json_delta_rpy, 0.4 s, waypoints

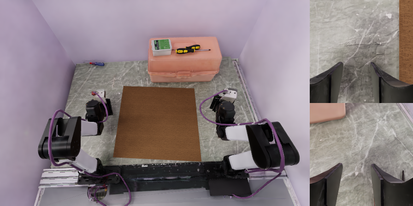R 354 -332 87, 92 -29 -26, -29 -96 3, 46. L 375 311 32, 87 1 -49, 2 -100 0, 46. Camera -82 22 875, 48 0 -88, -3 -100 -2

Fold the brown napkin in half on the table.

{"right": {"position": {"x": 45.8, "y": 96.0, "z": -27.5}, "rotation": {"roll": 6.4, "pitch": 18.2, "yaw": 11.5}, "grip": 0.53}, "left": {"position": {"x": 62.9, "y": -78.8, "z": 23.9}, "rotation": {"roll": 0.0, "pitch": 6.5, "yaw": -5.3}}}
